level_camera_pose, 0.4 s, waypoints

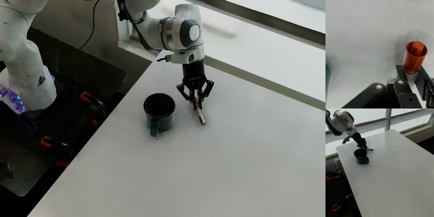R 121 1190 884, 12 84 -53, 97 1 23, 17. Camera 1214, 0 81 59, 100 0 0
R530797471512584447597501523017

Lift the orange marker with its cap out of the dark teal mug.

R531800472512584447597500522000
